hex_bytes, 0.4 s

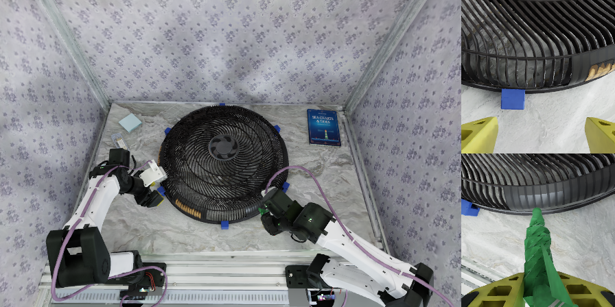R 148 829 246, -21 93 31, 91 7 42, 18. L -247 869 356, 45 87 19, 56 -11 -82, 63. Camera 968, 2 86 51, 100 -2 0

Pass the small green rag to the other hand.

A6F4BF88795DA4FD45FFFB6BC2F73B5D46EC3604CB
